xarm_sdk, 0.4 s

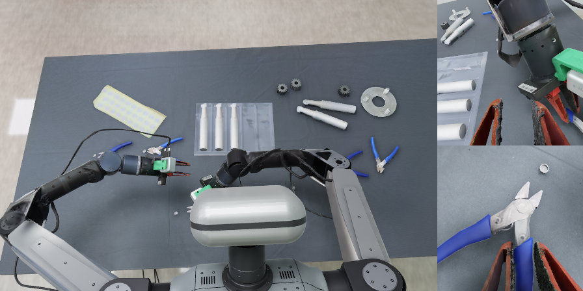R 302 91 48, -28 50 -82, 88 48 0, 16. L 378 141 171, -2 -91 -41, -97 12 -22, 22. Camera 28 43 1165, 39 -1 -92, -7 -100 -2
right.set_servo_cartesian([301.9, 90.9, 47.9, -179.9, -35.0, 118.8])
right.set_gripper_position(161)
left.set_servo_cartesian([378.0, 141.5, 170.8, -151.5, -62.2, -122.9])
left.set_gripper_position(228)

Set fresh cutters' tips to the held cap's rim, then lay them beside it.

right.set_servo_cartesian([299.9, 111.4, 31.3, -180.0, -35.1, 119.2])
right.set_gripper_position(0)
left.set_servo_cartesian([399.0, 127.8, 178.6, -152.5, -87.5, -118.7])
left.set_gripper_position(234)
